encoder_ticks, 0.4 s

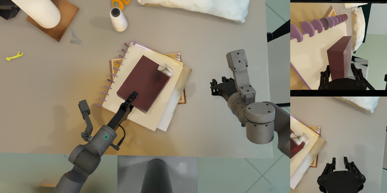R joints 43 66 -68 -121 106 34 -51, 414 -207 111, 52 11 -85, 22 -98 0, 25. L joints 28 26 16 -119 -107 7 22, 357 78 70, 73 -50 -46, 42 -20 89, 62. Camera 295 -4 861, 9 5 -99, 0 -100 -5
2539,2797,1273,672,3255,2435,1465,25,2363,2343,2232,690,825,2122,2299,62

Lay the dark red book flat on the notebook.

2539,2797,1273,672,3255,2435,1465,26,2419,2372,2207,659,818,2120,2297,62
